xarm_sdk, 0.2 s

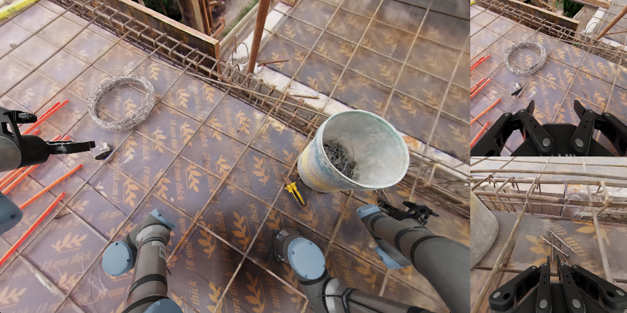R 188 -819 40, 54 -23 -81, -40 -92 -1, 15. L 376 397 426, 48 -1 -88, -3 -100 0, 87. Camera 178 -109 886, 30 2 -95, -1 -100 -3
right.set_servo_cartesian([187.6, -819.5, 40.5, -179.6, -35.7, -23.8])
right.set_gripper_position(147)
left.set_servo_cartesian([375.9, 397.2, 425.5, -179.7, -28.8, -2.1])
left.set_gripper_position(843)

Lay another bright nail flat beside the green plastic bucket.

right.set_servo_cartesian([196.7, -823.6, 37.4, -179.5, -35.8, -23.8])
right.set_gripper_position(146)
left.set_gripper_position(850)
